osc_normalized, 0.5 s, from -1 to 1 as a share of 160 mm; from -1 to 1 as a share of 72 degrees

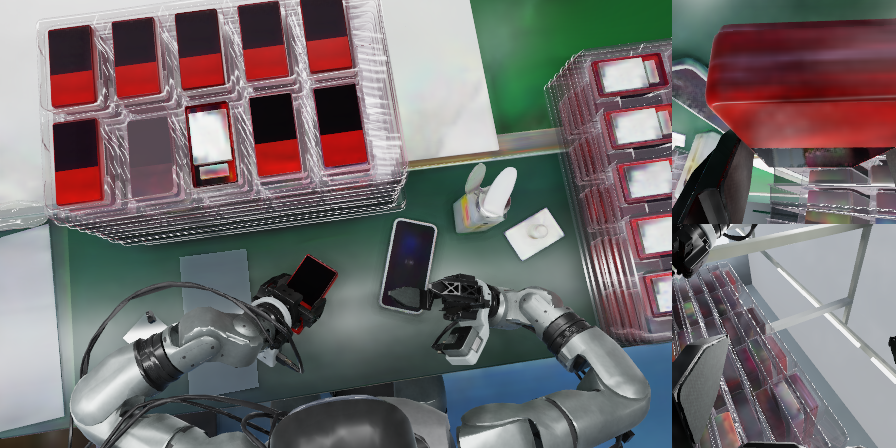R 178 -102 192, 23 86 46, 2 -48 88, 81. L 206 48 85, 32 -44 -84, 64 75 -15, 59. Camera 168 6 864, 17 -3 -99, -15 -99 0

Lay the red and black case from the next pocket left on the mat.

[0.000, 0.000, 0.000, 0.000, 0.000, 0.000, -1.00, -0.072, -0.026, -0.374, 0.022, -0.084, 0.066, 0.55]
